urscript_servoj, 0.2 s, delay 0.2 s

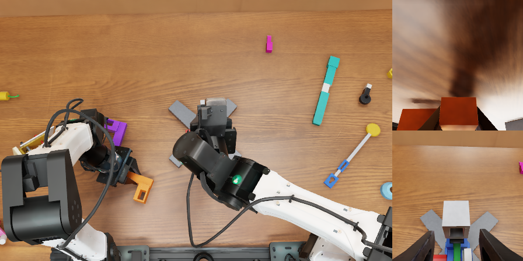R joints 56 84 55 -17 43 36, 306 0 205, 87 6 -50, 7 -100 -1, 40. L joints 6 101 48 -53 26 -59, 208 195 24, -22 -47 -85, 93 -36 -4, 23. Camera 21 36 913, 34 -1 -94, -2 -100 0
servoj([0.9855, 1.4649, 0.9639, -0.2958, 0.7570, 0.6316]) # right
rq_move(149) # right
servoj([0.1110, 1.7708, 0.8344, -0.9318, 0.4603, -1.0383]) # left
rq_move(195) # left

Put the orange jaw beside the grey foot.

rq_move(148) # right
servoj([0.1140, 1.7154, 0.8674, -0.9845, 0.4616, -1.0343]) # left
rq_move(255) # left
